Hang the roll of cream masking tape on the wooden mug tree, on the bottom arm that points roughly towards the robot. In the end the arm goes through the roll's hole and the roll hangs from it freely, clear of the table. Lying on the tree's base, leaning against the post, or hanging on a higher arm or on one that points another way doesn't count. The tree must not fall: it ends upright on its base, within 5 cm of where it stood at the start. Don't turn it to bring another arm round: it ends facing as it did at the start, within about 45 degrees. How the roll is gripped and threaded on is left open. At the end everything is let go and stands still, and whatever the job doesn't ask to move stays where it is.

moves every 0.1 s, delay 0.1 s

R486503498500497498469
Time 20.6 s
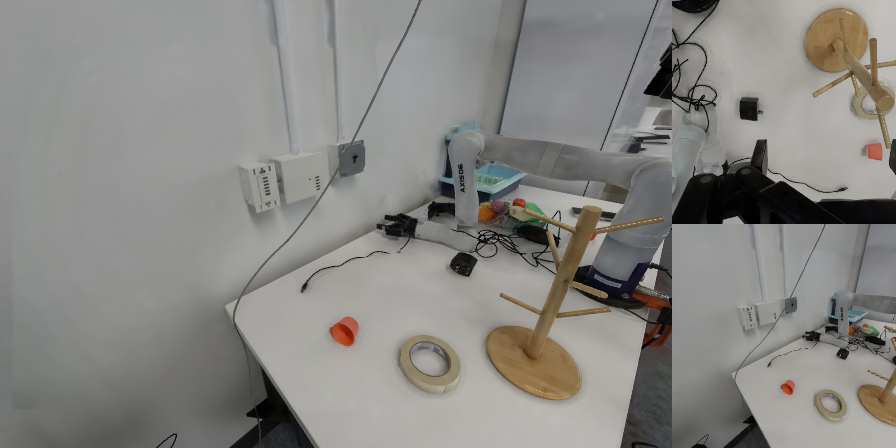C528 R617517357483598512441500419087e668455235

R472506495500494495469
R460510493500491493472
R455512494500490491482
R455513496500490490492
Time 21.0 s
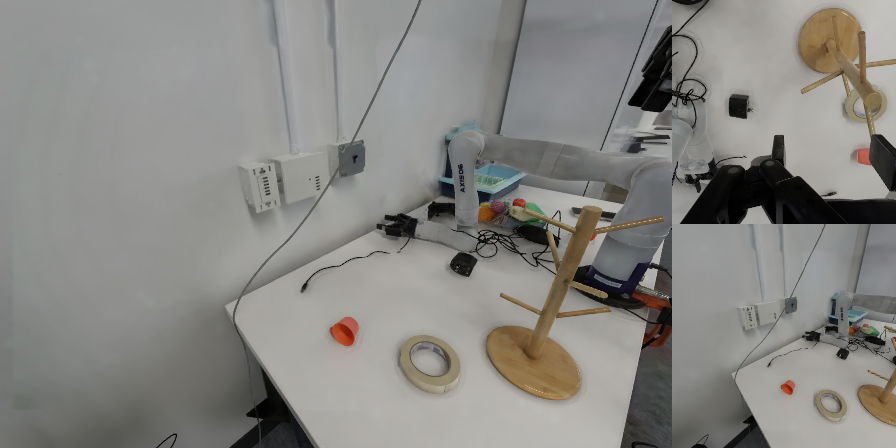C528 R607519353486598511448502415056e666455237

R467509500500493492500
R468510501500493492500
R468511501500493492500
R463514500500492491500
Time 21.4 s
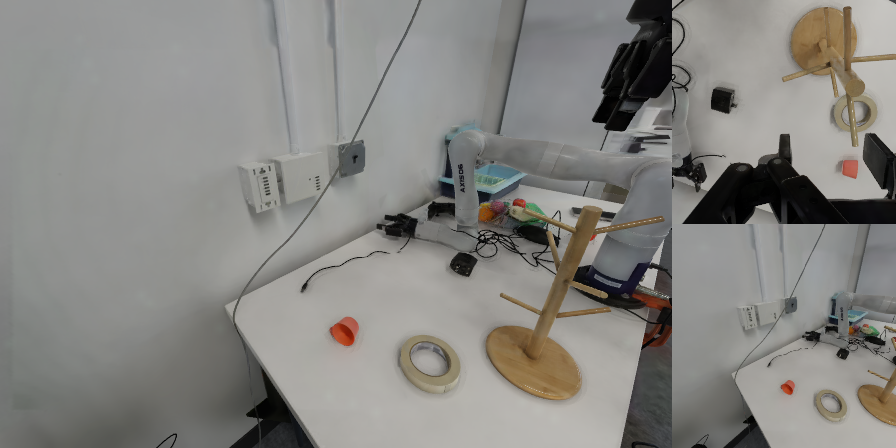C528 R596524352492599509456505410056e661455242

R469511501500493492500
R468514501500493492500
R468516501501493491500
R464519500501492491500
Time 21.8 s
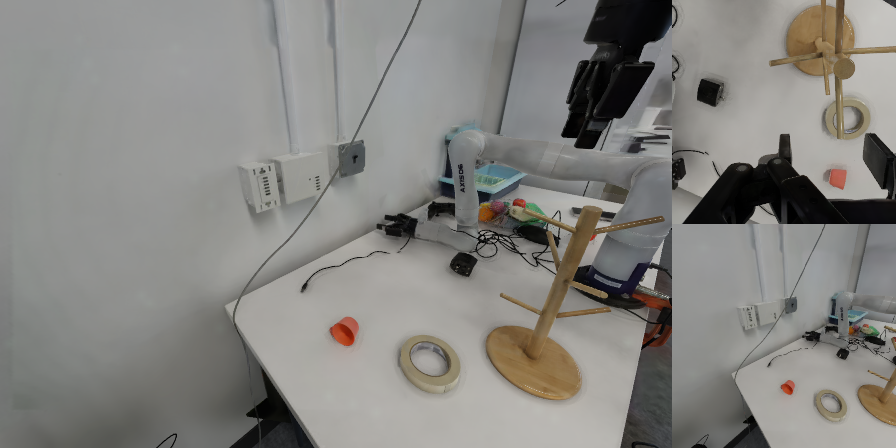C528 R585529350499600508465507407056e655455246

R470515501501493492500
R470517501500493492500
R470519503500493492500
R466522502500492491500
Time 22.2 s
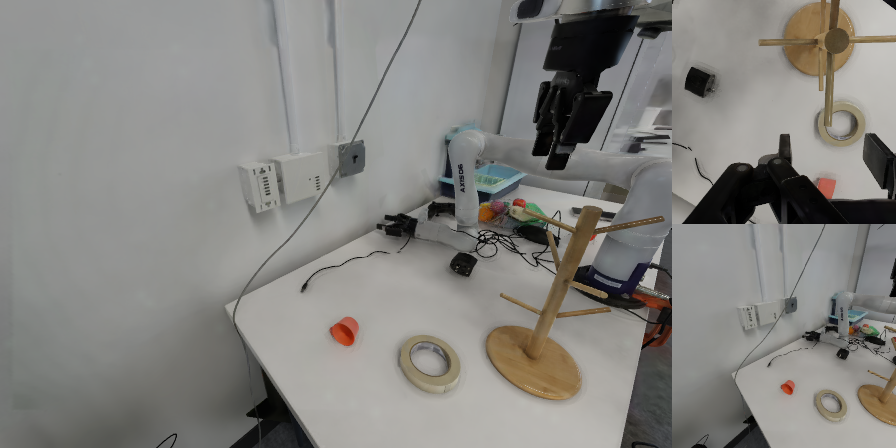C528 R576536349505600508473509404056e648457251

R472518503501493492500
R471521502501492492500
R471523503501492492500
R468526502501491491500
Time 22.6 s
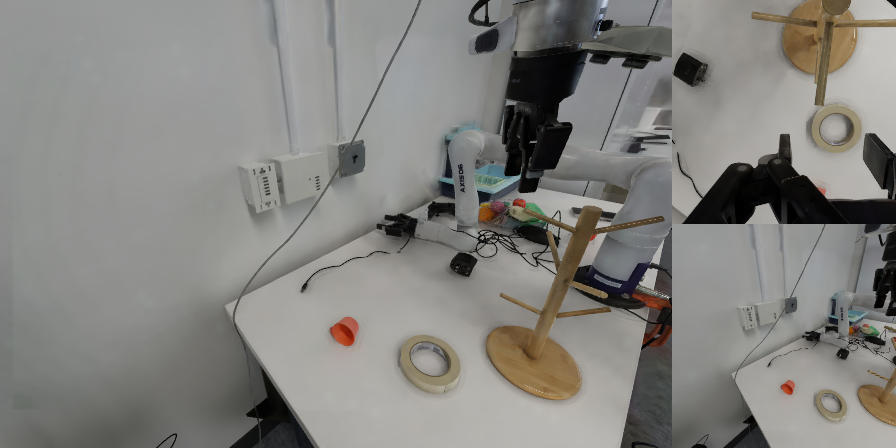C528 R567543348512599509482511402056e640459256

R474521503501493493500
R473524503500492492500
R473526504500492492500
R471530504500490491500
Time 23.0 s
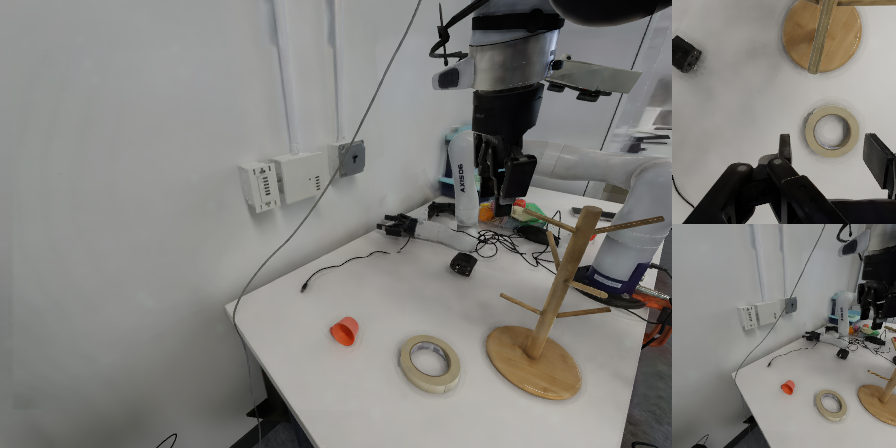C528 R559552346518598510491511401056e633463260

R476524504500492493500
R476527504500491492500
R476528504500490492500
R474531504500489491500
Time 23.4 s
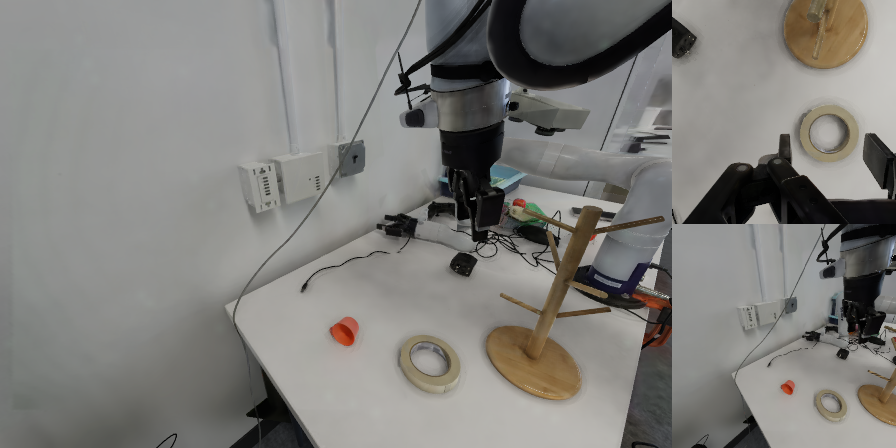C528 R551562346524596511500511401056e625468264

R478525504500491493500
R478528505500491493500
R478530505500490492500
R476534505500489491500
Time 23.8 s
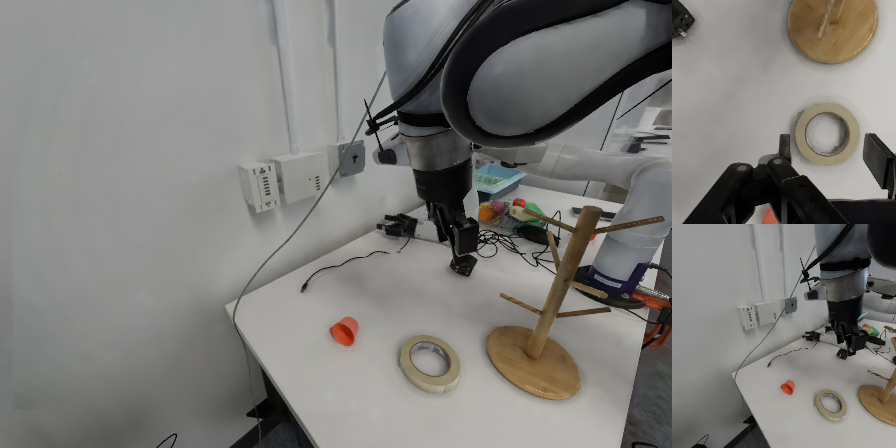C528 R545571345530595513509511401056e617474267

R480528505500491493500
R479530505500490493500
R480532505500490492500
R479535505500489491500
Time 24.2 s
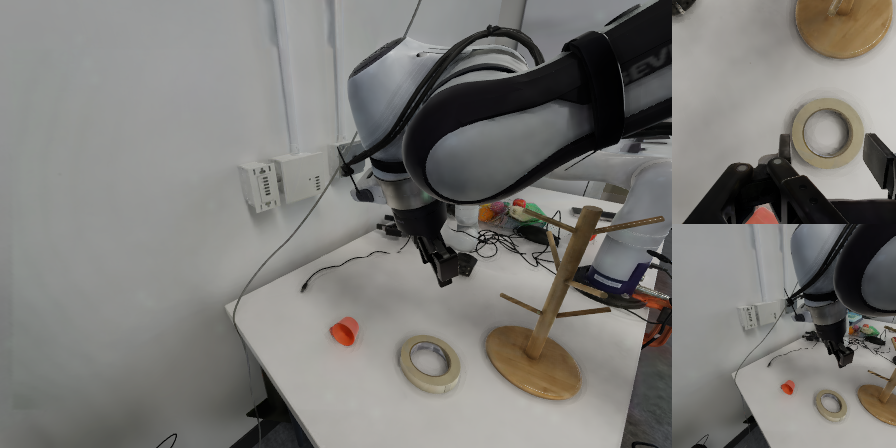C528 R540582345535592515519509402056e610481270

R482529505500491493500
R481532505500490493500
R482534506500490492500
R481537506500489492500
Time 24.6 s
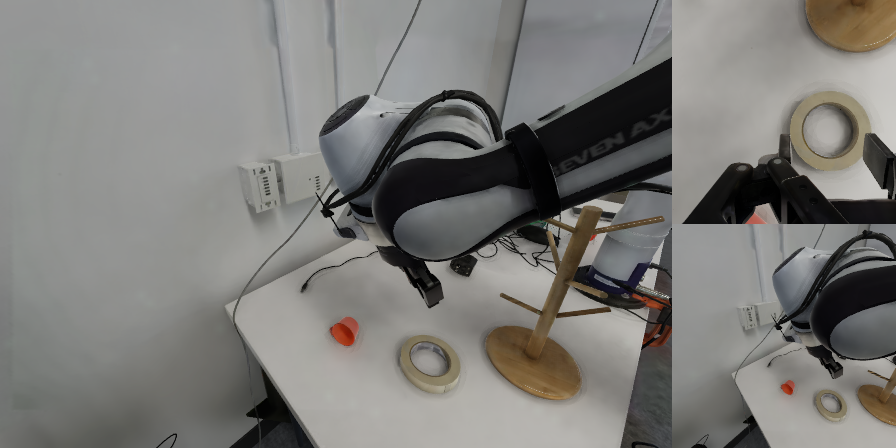C528 R535593344540590518528507404056e603490272

R484530506500491493500
R484533506500491493500
R486532507500491493500
R486531507500490493500
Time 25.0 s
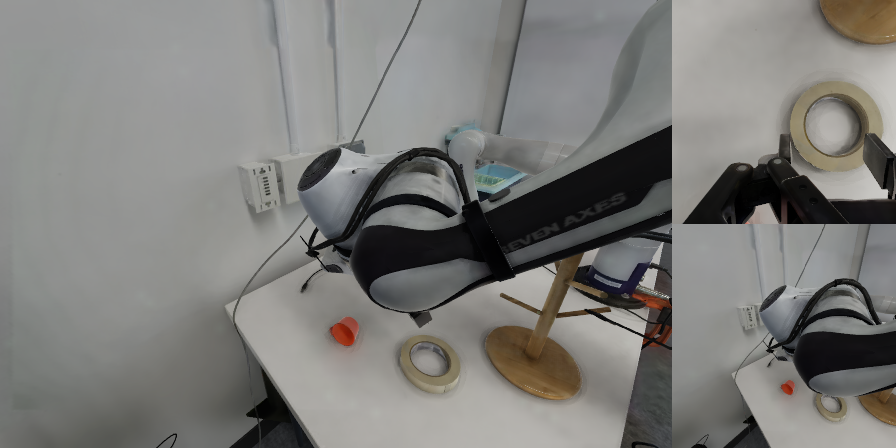C528 R531604344544587521537504407056e597499273

R487529507501491493500
R489521506501493495500
R492516507501494496500
R495511508501495496500
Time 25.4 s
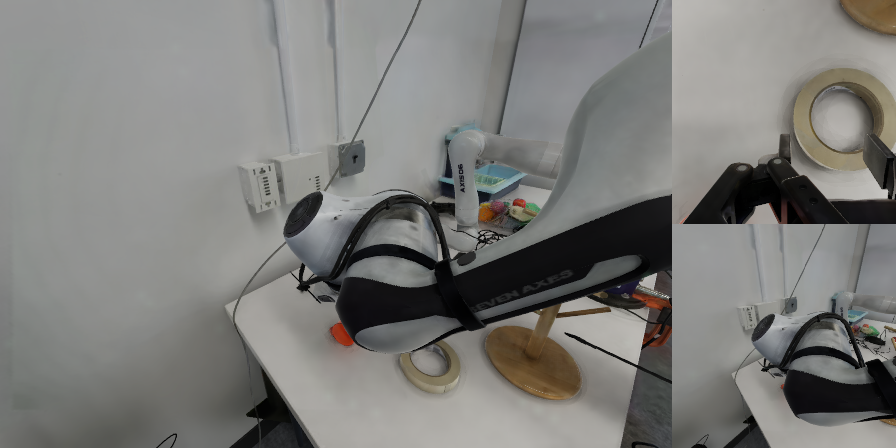C528 R529614344547585525543502410056e593508274

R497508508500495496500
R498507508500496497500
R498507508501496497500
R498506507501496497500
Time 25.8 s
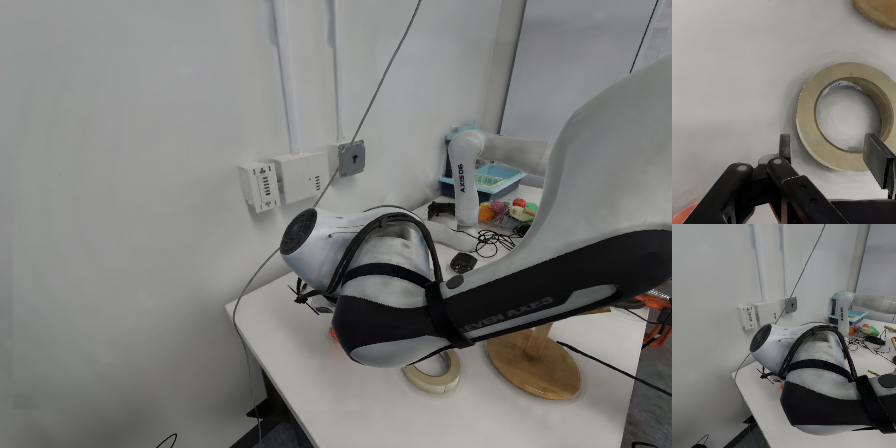C528 R529617344548584525546501411056e592512274

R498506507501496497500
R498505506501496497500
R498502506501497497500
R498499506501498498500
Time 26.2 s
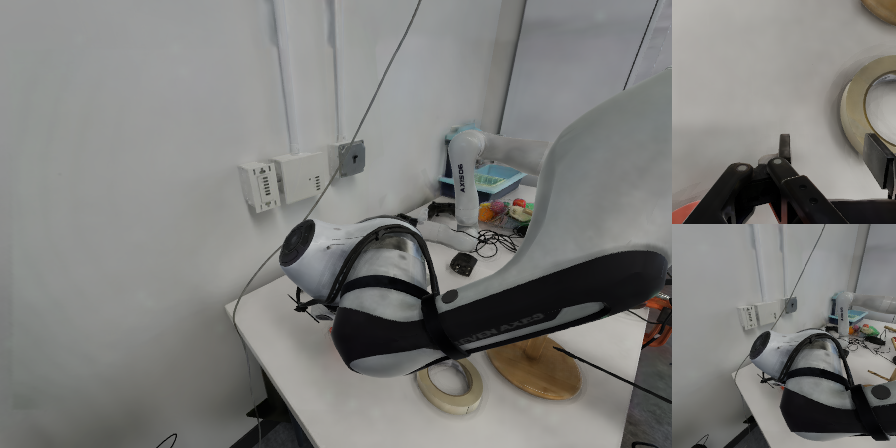C528 R528620345549583526548500412056e591514274

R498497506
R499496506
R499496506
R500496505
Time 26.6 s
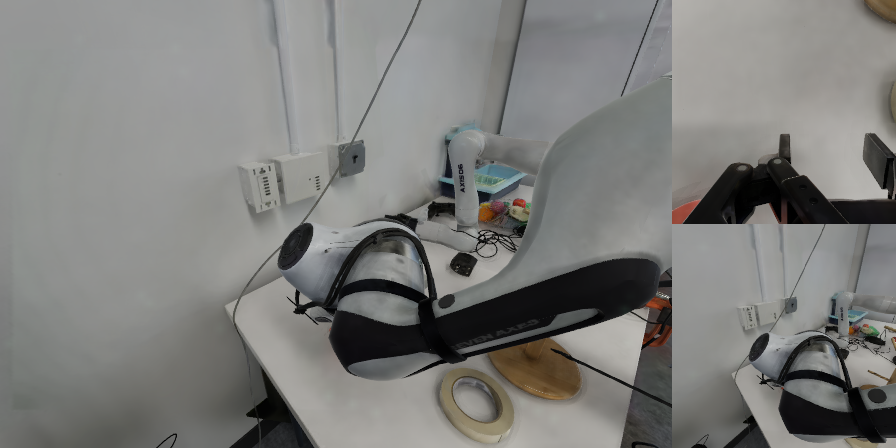C528 R528620345549583527548500412056e590515274

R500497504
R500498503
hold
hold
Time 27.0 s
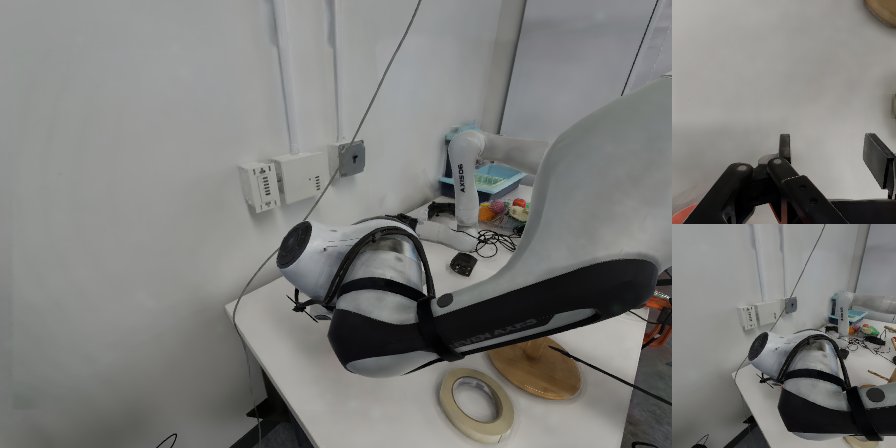C528 R528619346550582528549500413056e590515274

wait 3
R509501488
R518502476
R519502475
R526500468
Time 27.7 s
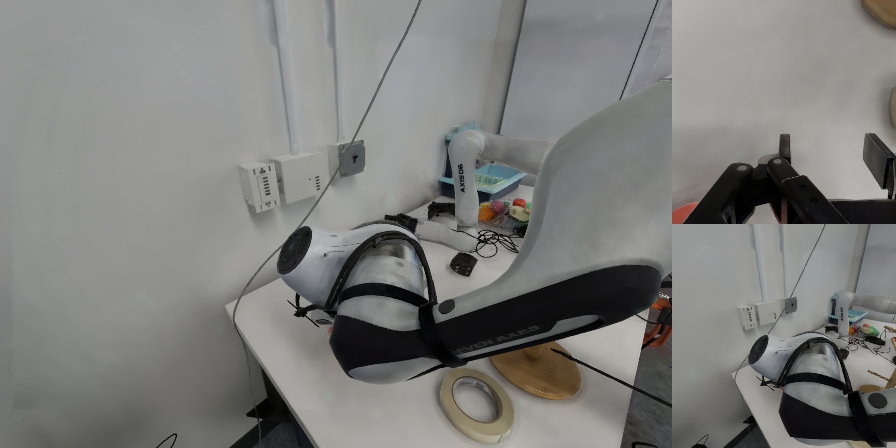C528 R530622343551581528550498413056e591513273

R532499463
R529497468
R535500466
R538503466
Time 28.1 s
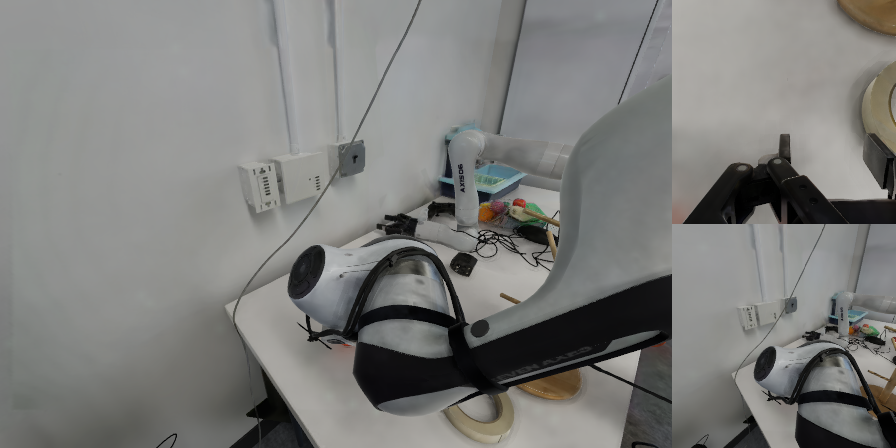C528 R535623336551581528550498413056e592507270

R534503471
R533508477
R529510483501501503500
R527512488501501503500
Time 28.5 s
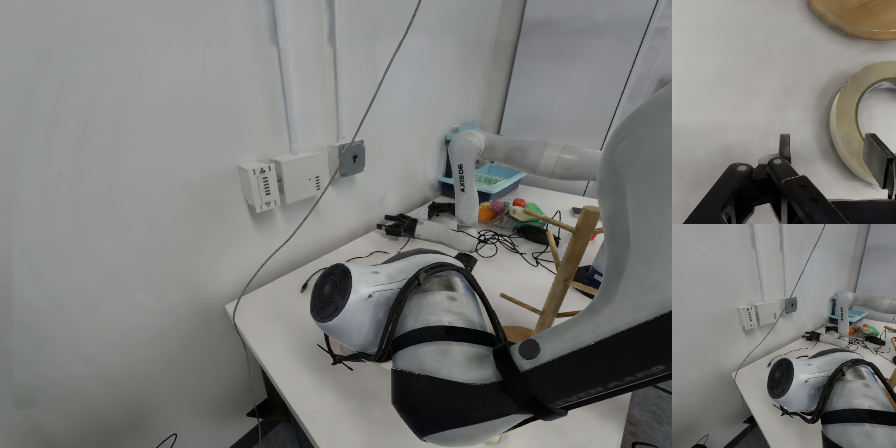C528 R543627331552581528550498413056e594501269

R524511490501501503500
R518506491501501503500
R514504493501501504500
R512502494501501504500
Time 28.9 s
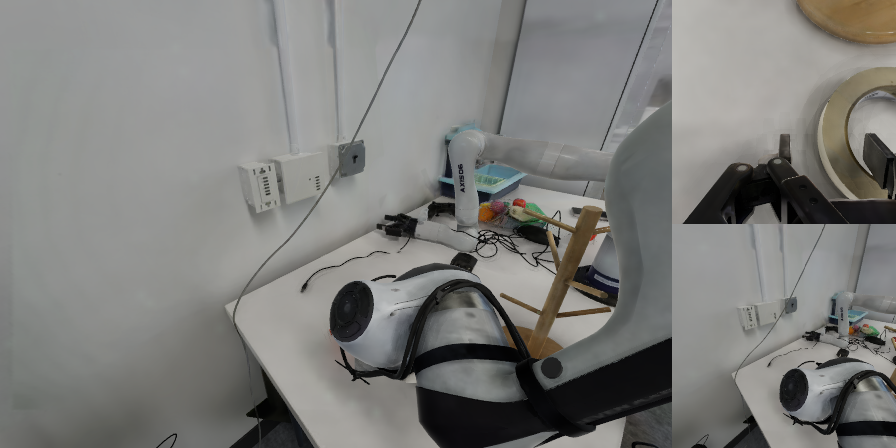C528 R547631330552581529550498414056e594500269

R511502496501501504500
R511502496500502503500
R510502495500502503500
R510503496500502504500
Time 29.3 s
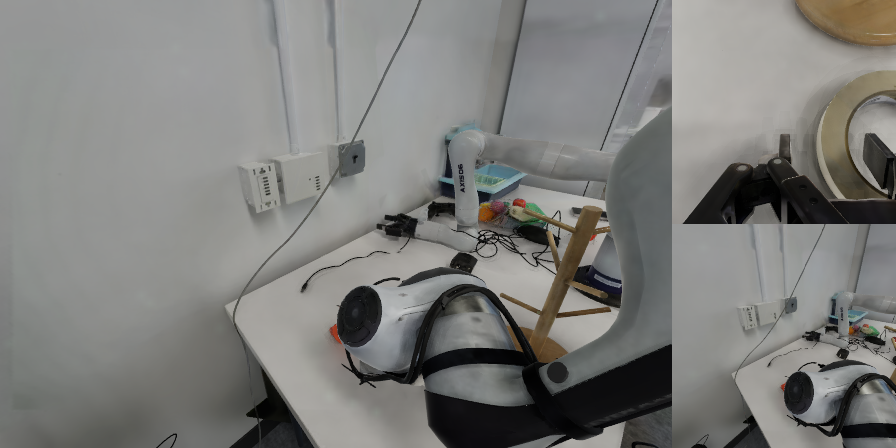C528 R549633331552580529550498414056e594500269

R509505496500502504500
R508504496500502504460
R507502495500502503460
R505501495500501503460
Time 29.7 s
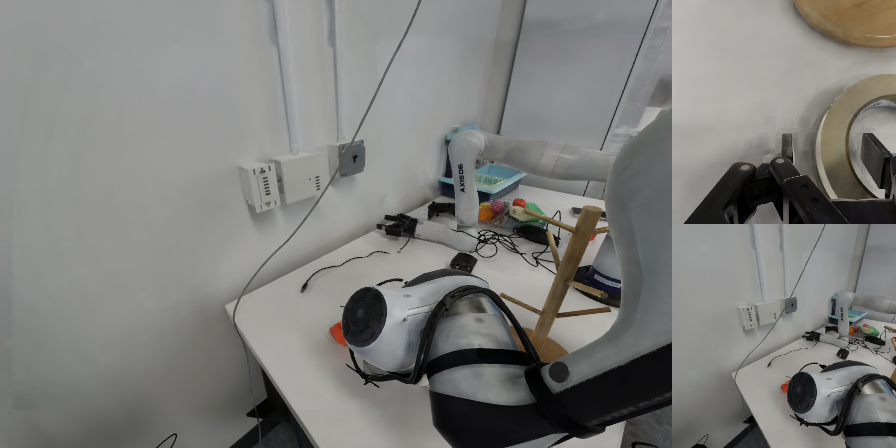C528 R550634331552581529550498414043e594500269

R504500495500501503460
R504500495500501503468
R504500495500501504477
R504500495500501503478
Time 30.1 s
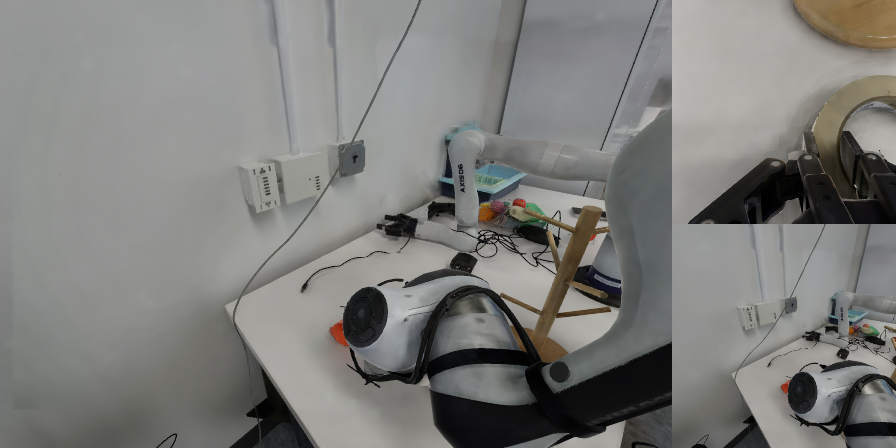C528 R551634331551581529550499414022e595500269

R504501494500502503478
R504501495500502502478
R503502495
R502501496
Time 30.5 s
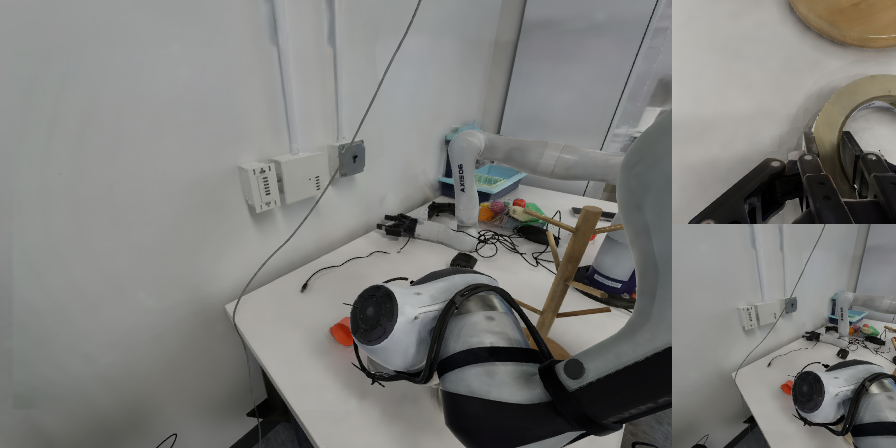C528 R552634330550582529549501413022e596498269

R500501498
hold
hold
hold
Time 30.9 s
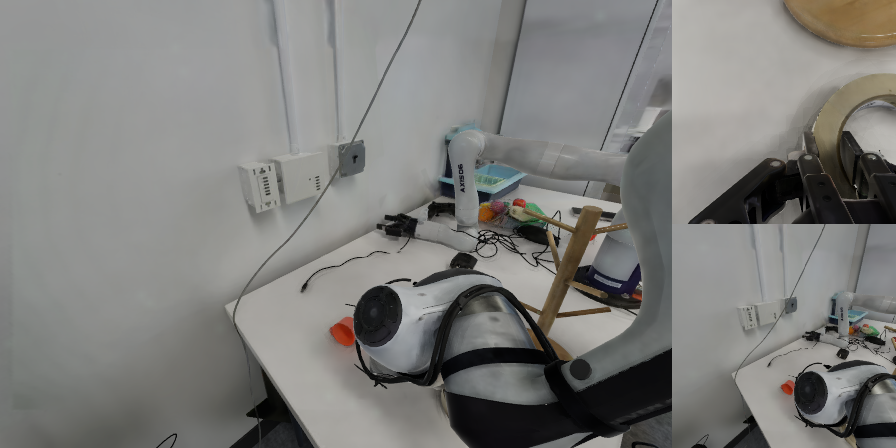C528 R552634330549582528549501413022e596498270

hold
hold
hold
hold
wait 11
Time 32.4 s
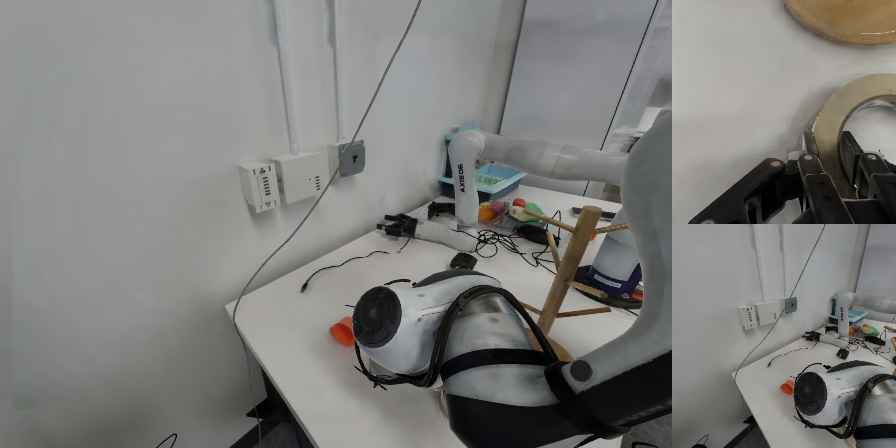C528 R551634329550582528549500413022e596497269

hold
R502487495
R504475489
R511458474498505504490
R518442460495509509490
R530431449494513513490
R531443459495510511490
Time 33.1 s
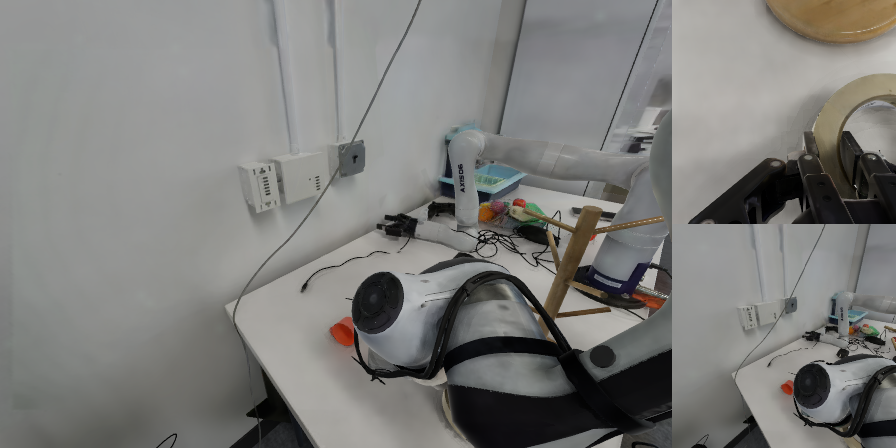C528 R551625322547586522543500410022e601489267

R537444457495510512490
R543448454495511514490
R549447449494514517490
R541458460496510513490
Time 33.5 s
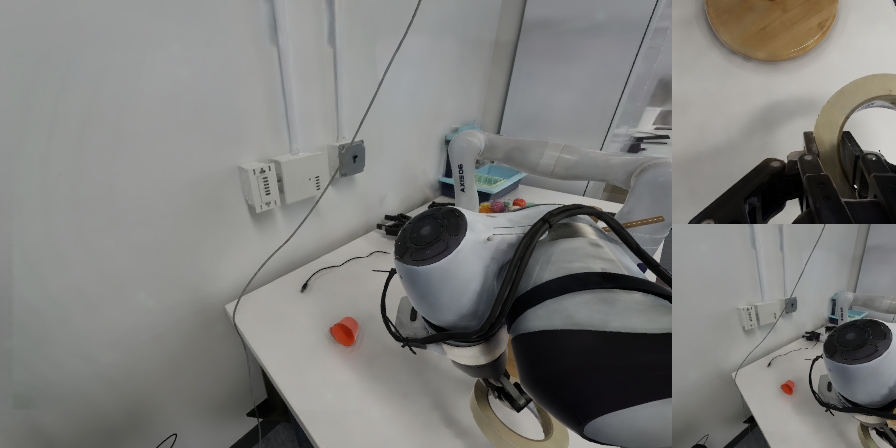C528 R558610311539591511531498405022e614474262

R547455461496510514490
R550455459496511515490
R559452458495513517490
R549462469496509514490
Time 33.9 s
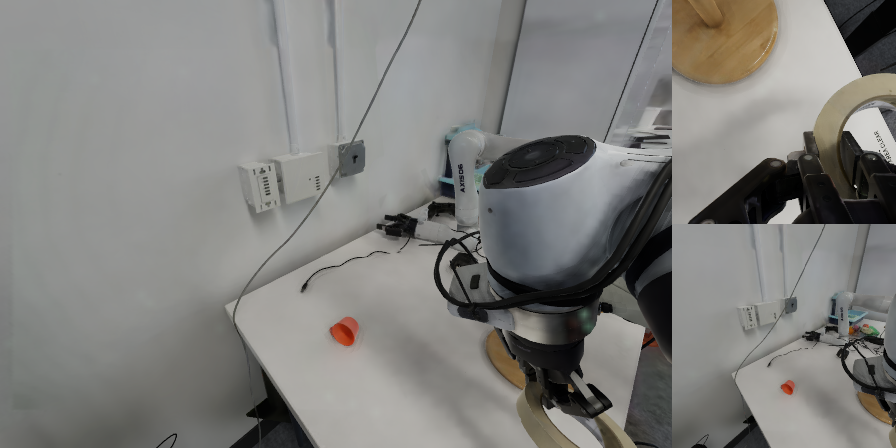C528 R569599301529596501519496402022e631462254

R554460471496509515490
R552466476497508515490
R554469480497509515490
R554471483497508515490
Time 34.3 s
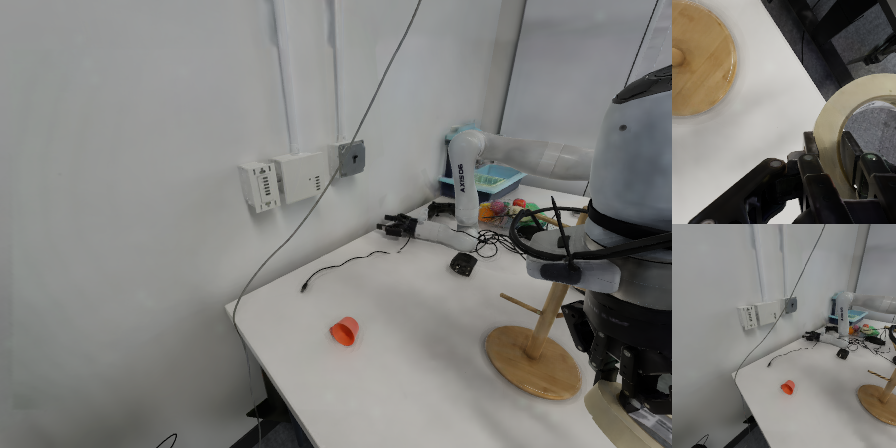C528 R582589295519598494508492401022e649456243

R543478486498506512490
R542481491498505512490
R544484494498506512490
R549485498497507513490
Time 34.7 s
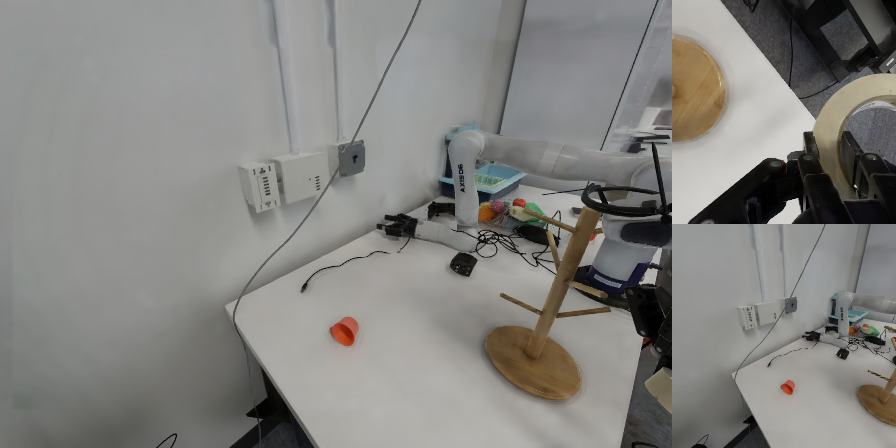C528 R595582294508599490499490400022e666455233

R541487497497505511490
R540490502497505512490
R539493506496506512490
R542496511496507513490
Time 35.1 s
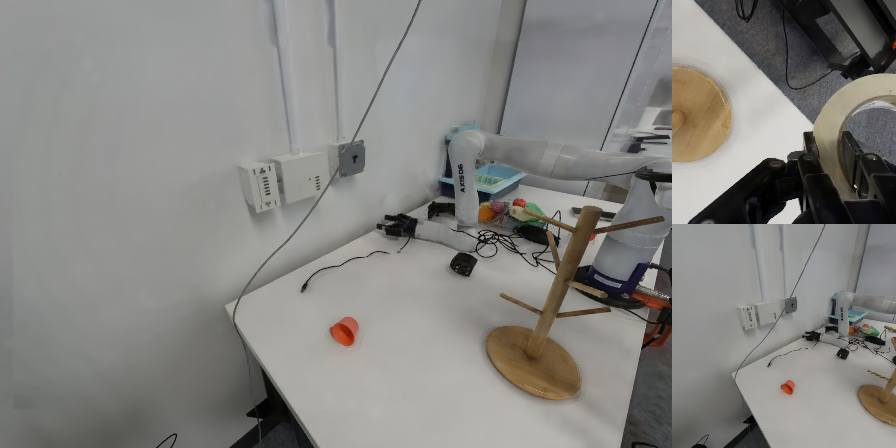C528 R605580297500599487493487401022e674456228

R534498508496505511490
R530501512497505511490
R527505517496506512490
R528508523496507512490
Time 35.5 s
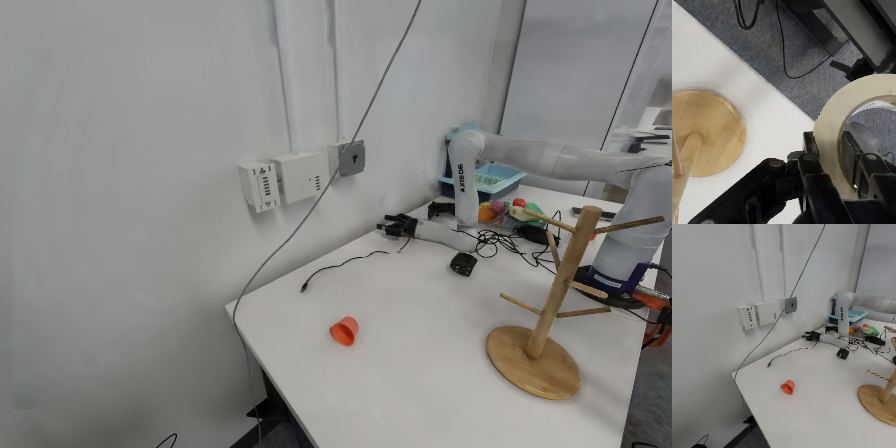C528 R615579303490598484486482403022e679457226

R522508521497505511490
R518512527498506510490
R514515534498506510490
R514518541497507510490
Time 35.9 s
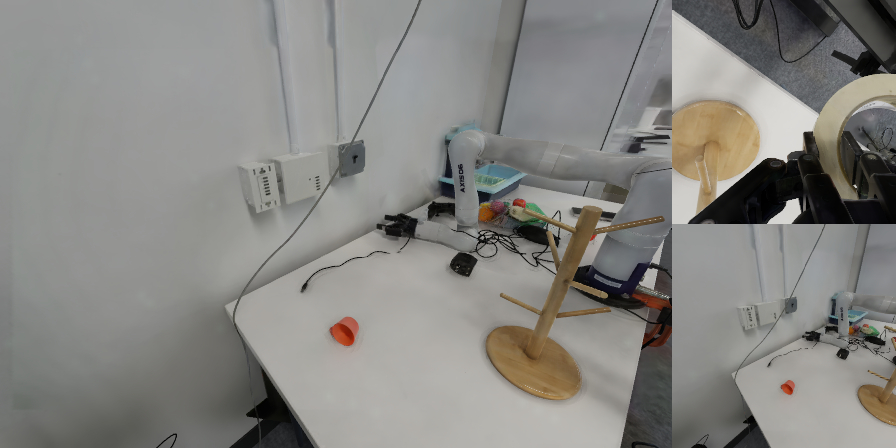C528 R622581310479596481481477405022e679457229

R512517535497505508490
R510520538497505507490
R506522540497506508490
R505525545497507509490
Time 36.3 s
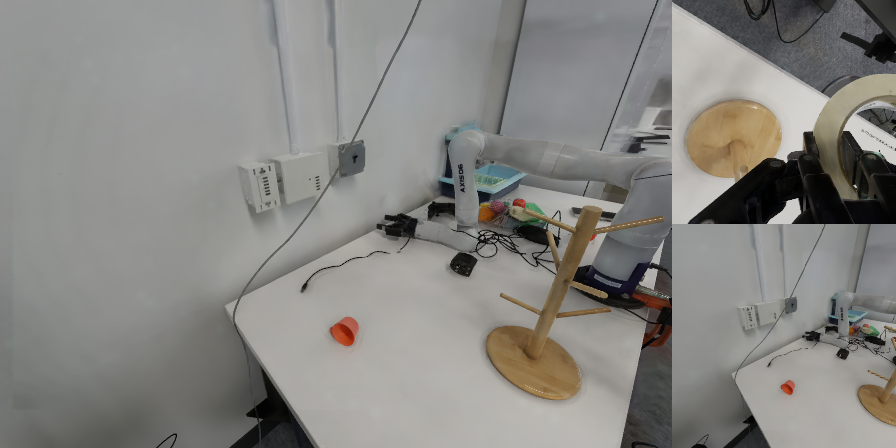C528 R626585319468592479475470408022e673456239

R506522538498505506490
R505525540498505505490
R502524538498504505490
R500523537498504506490
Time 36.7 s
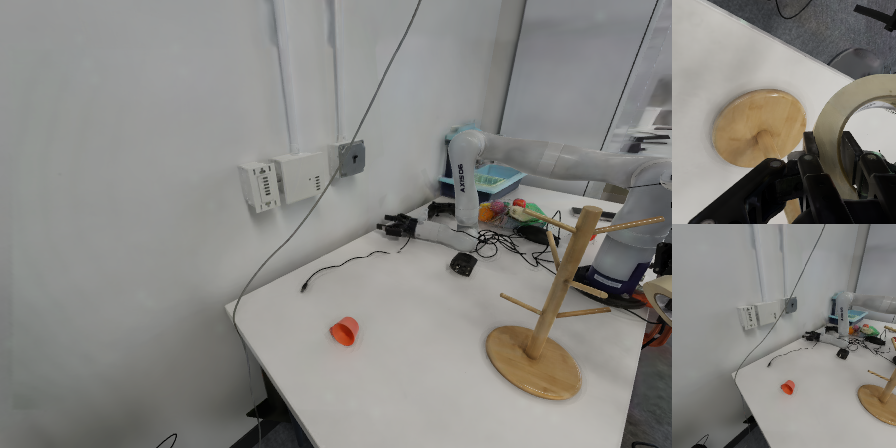C528 R626591332457588480469465411022e661457253

R502522534498503505490
R503518526498502503490
R502515521498502503490
R501512518499501503490
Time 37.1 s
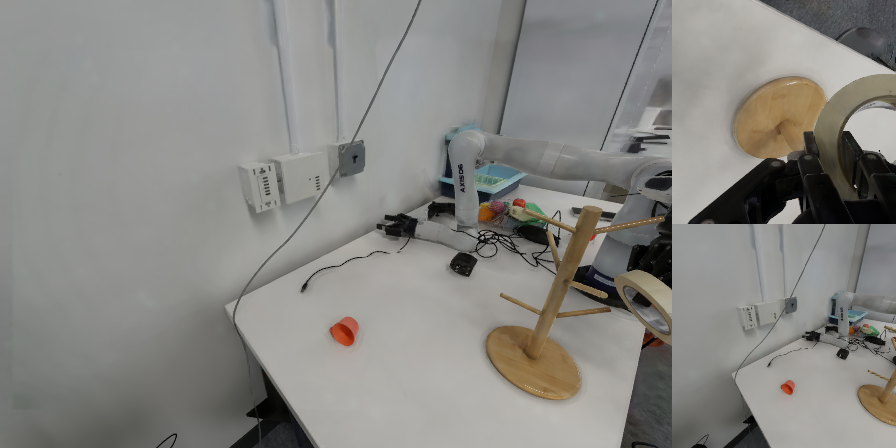C528 R626596339453586480467462414022e651460263

R501509515499501503490
R501508513500501503490
R501507511500501503490
R500506510500501503490
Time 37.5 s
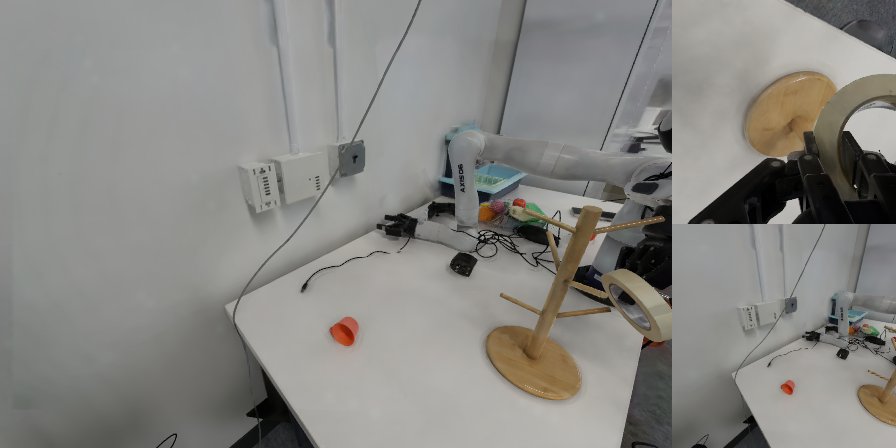C528 R626598342451585480466460415022e646462268

R500506509500501503490
R500505509500501503490
R500504507
R501502504
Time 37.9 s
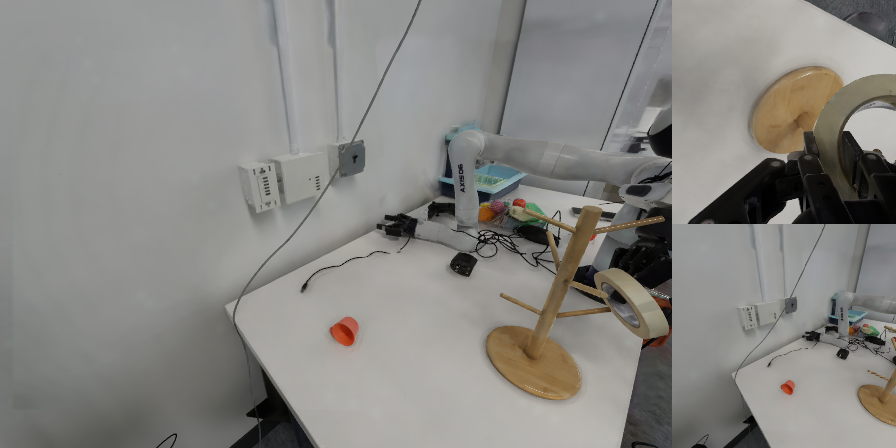C528 R625600345449584480465459416022e644464271

R501501502
hold
hold
R501498501
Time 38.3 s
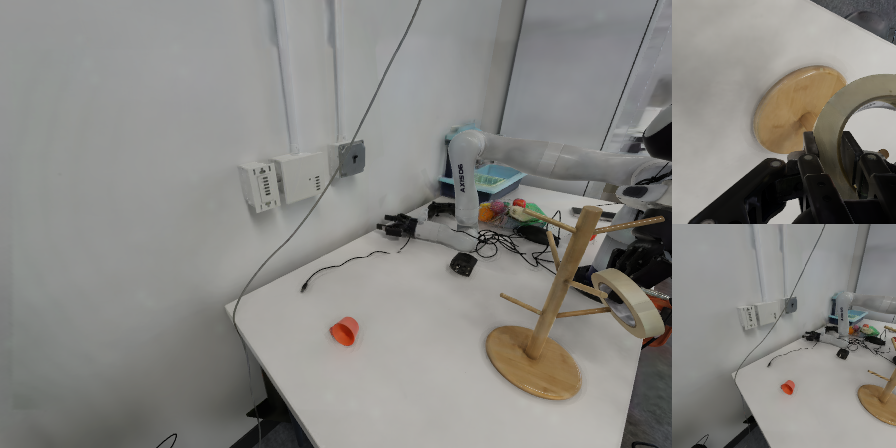C528 R625600345449584480465458416022e643464272

R501499500
R501499500
hold
hold
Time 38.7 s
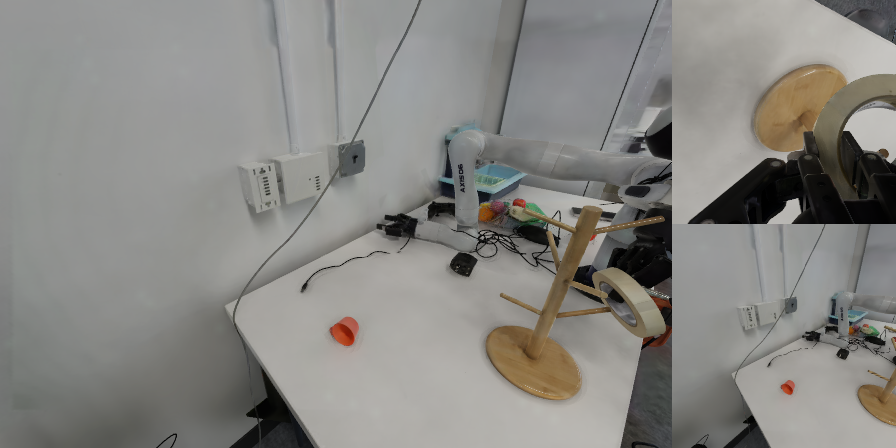C528 R626600345448583480466459415022e644464272

hold
hold
R490507499
R480515499
R482515499
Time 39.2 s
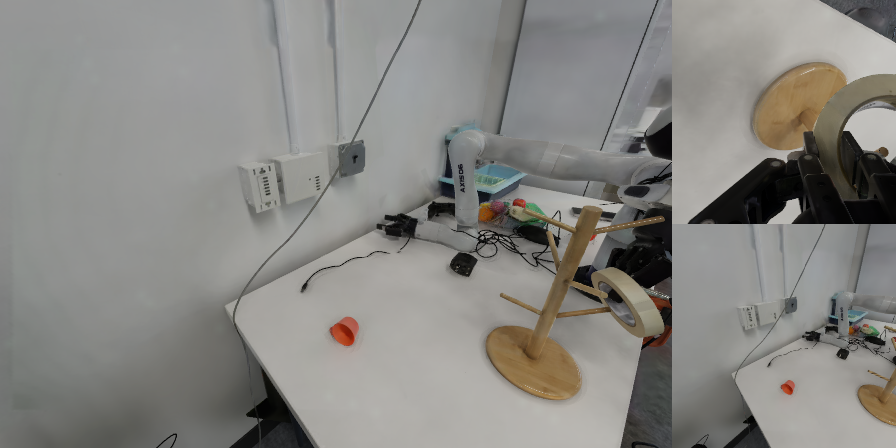C528 R623600345447582480467458416022e643465272

R483521500
R487523503
R487523505501501498490
R492519505
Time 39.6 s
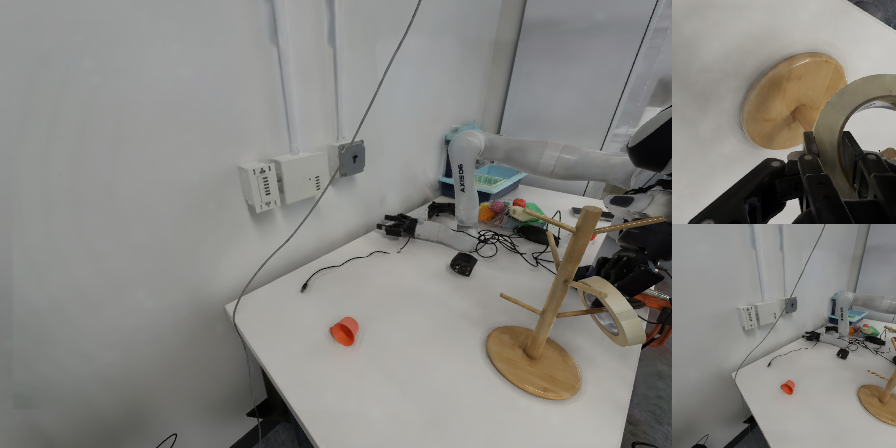C528 R617605344446582479467457416022e640467274

R495518505
R498516505
R499515505
R499514505
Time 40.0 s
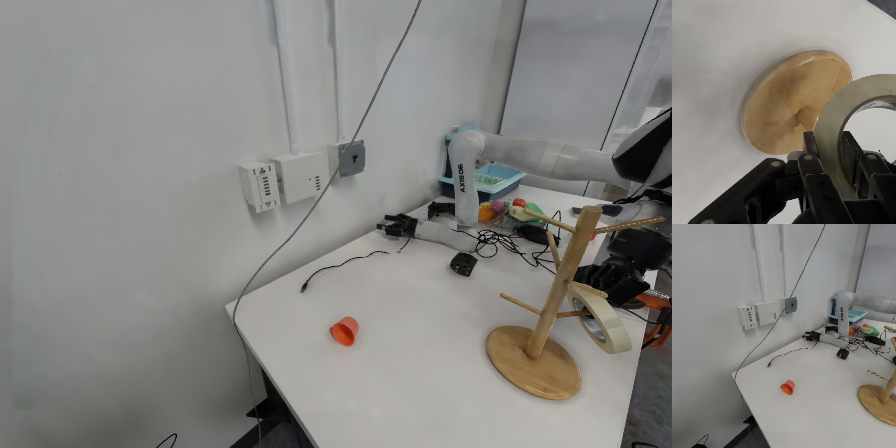C528 R615609344446582479467456416022e637469277

R499514505
R500514505
R500514505
R501512505
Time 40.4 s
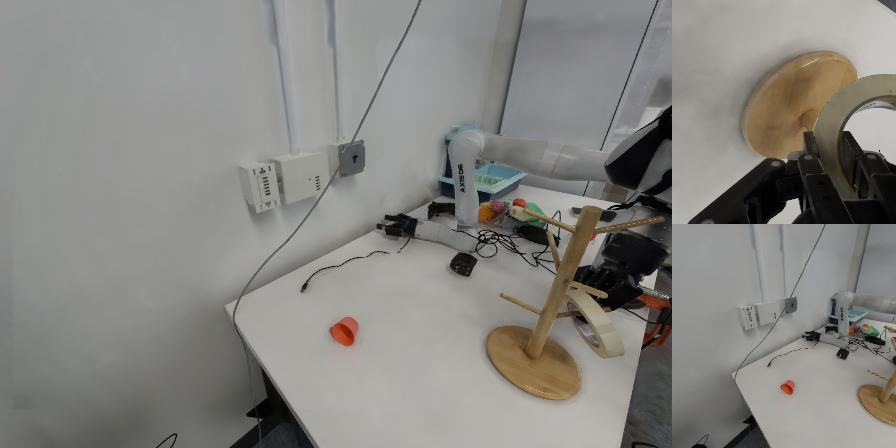C528 R613612344446582479467457416022e635470278

R502509504
R503506504
R503504504
R503503504
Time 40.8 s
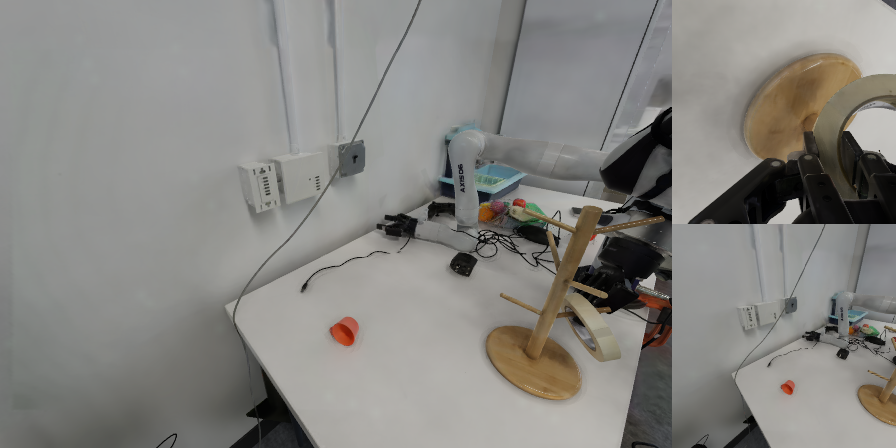C528 R613614344446582479467456416022e634471279

R503503504
R502503503
R501502502
hold
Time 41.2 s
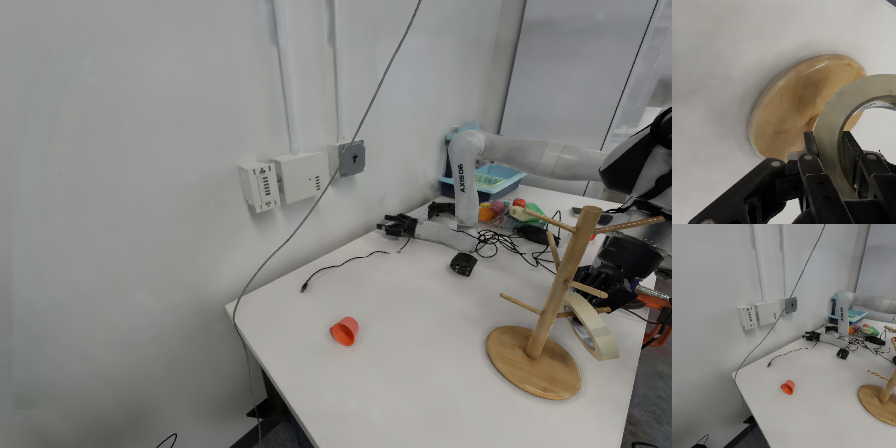C528 R614614345447583480466458416022e634471279

hold
R500500500500500500515
R500500500500500500515
R500500500500500500515
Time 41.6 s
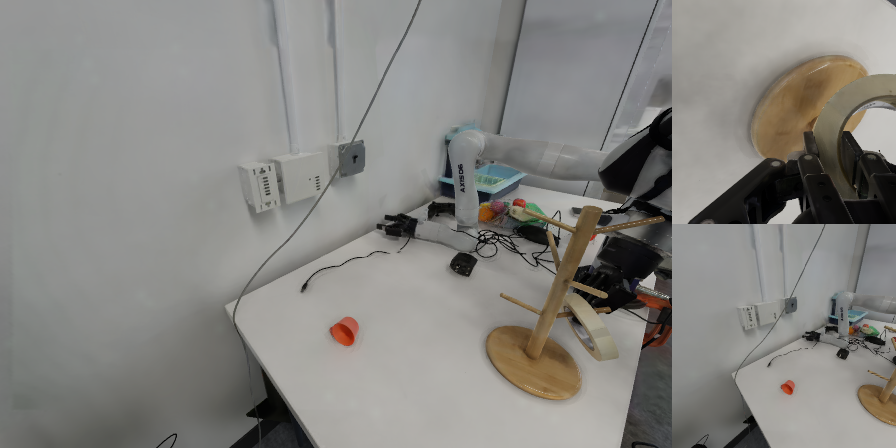C528 R614614345448583480466458416029e634472279

R500500500500500500508
hold
hold
hold
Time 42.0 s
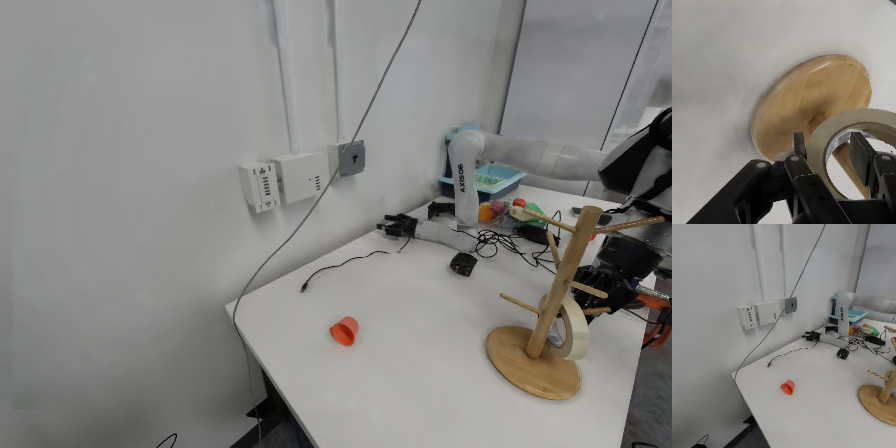C528 R614614346448583480466458416037e634471279

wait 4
R506493501
R510485503
R520469507500500500510
R528454509500499500510
R531441509499500501540
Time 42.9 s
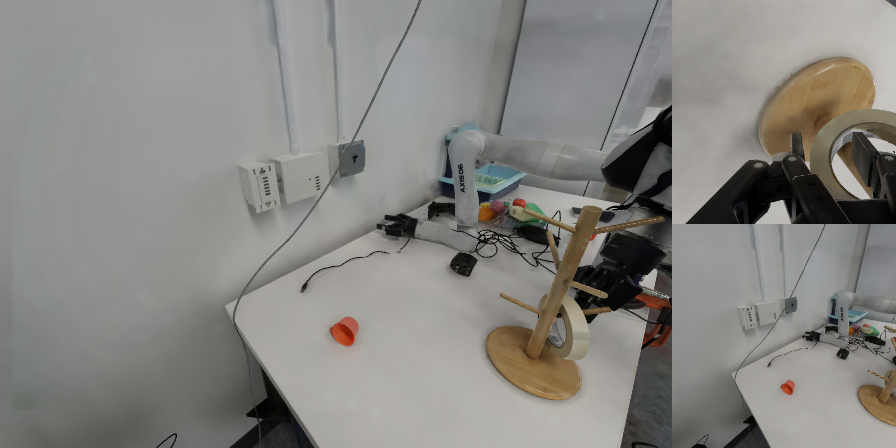C528 R618611348449584481466460415048e636470278

R532434508498500502540
R525442503498501502538
R519454500498501502528
R510471495498500501519
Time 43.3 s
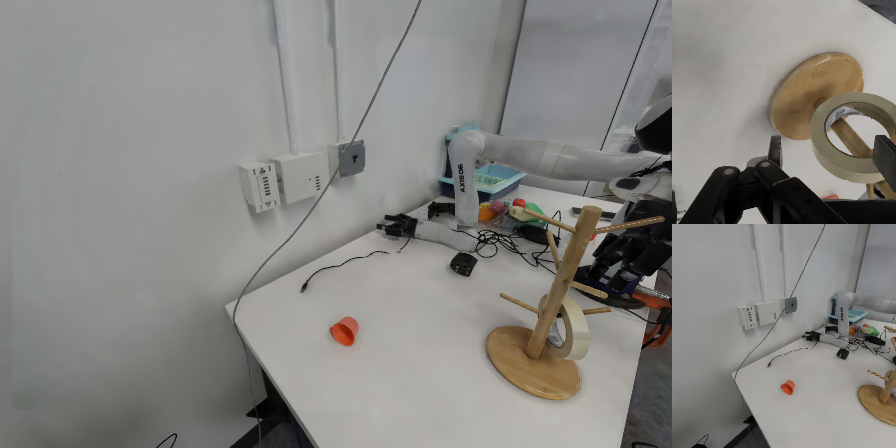C528 R627596353447583483466461415078e643465274

R504483492497500500509
R501491491496500499500
R501494491496500499500
R501494491497500499500
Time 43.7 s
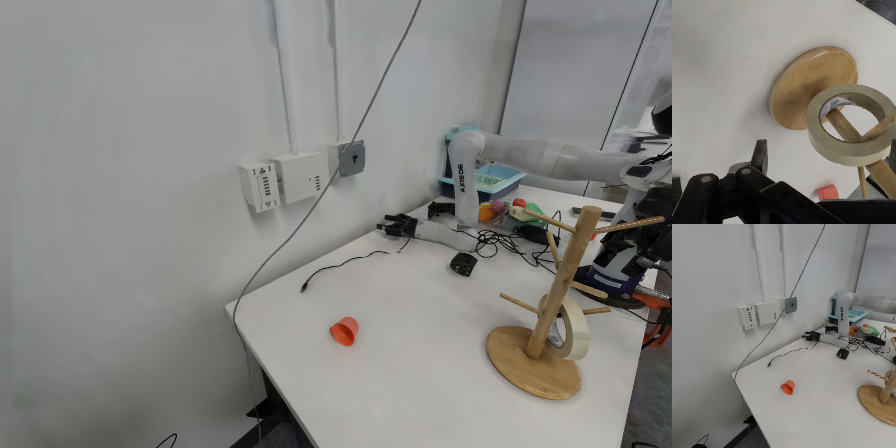C528 R628593353447583483466460415087e646464272

R501494492497500499500
R500494493
R499494495
R499496497
